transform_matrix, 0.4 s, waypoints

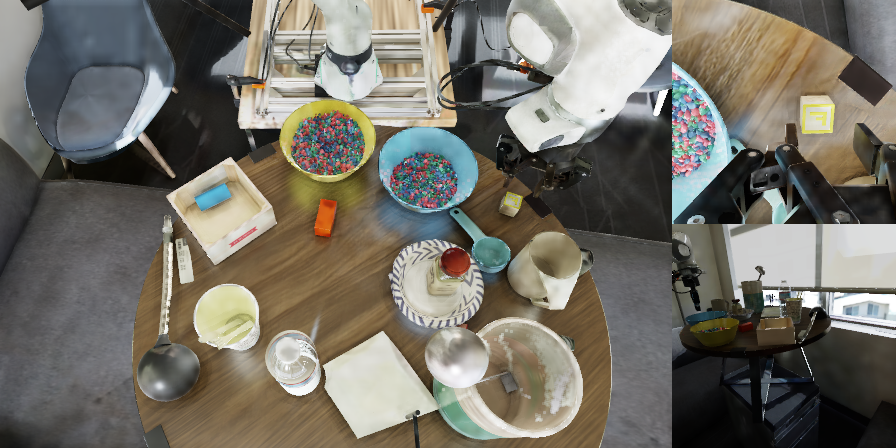R 508 283 79, -1 0 -100, 39 92 0, 48. Camera 900 -31 719, -45 0 -89, 1 100 0
matrix: -0.922 0.386 -0.008 0.508 0.386 0.922 0.003 0.283 0.008 0.000 -1.000 0.079; gripper: 0.048

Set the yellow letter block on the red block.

matrix: -0.925 0.380 -0.001 0.510 0.380 0.925 0.001 0.282 0.001 0.001 -1.000 0.018
